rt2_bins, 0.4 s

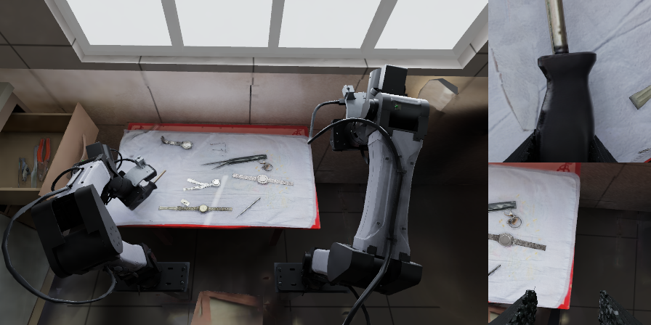R 272 -270 314, 44 2 -90, 3 -100 0, 43. L 240 301 48, 20 -16 -97, -64 -77 -1, 29. Camera -117 -25 856, 51 -1 -86, 0 -100 1

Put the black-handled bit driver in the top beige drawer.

0 128 128 128 128 128 128 137 148 165 198 139 120 163 255
